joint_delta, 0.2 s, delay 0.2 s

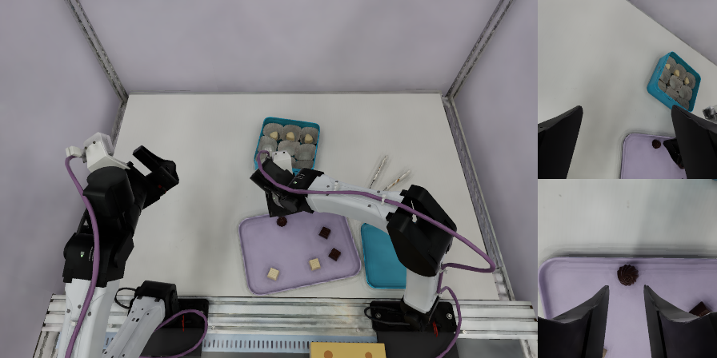R joints 55 108 79 -37 19 38, 264 19 81, 48 14 -87, 23 -97 -3, 34. L joints -7 37 58 -43 -12 -34, 231 290 311, 92 10 -37, 27 -85 46, 86. Camera -160 18 965, 50 3 -86, 2 -100 -3

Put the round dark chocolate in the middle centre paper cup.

R522490485468527557499
